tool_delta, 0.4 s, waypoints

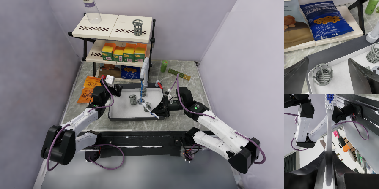R 76 629 258, -92 39 8, 34 88 -33, 13. L -164 684 479, 36 13 92, 93 -1 -36, 77. Camera 864, 2 86 51, 100 -2 0

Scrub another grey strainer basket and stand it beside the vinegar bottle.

R500500500500500500487 L454489496498501502501
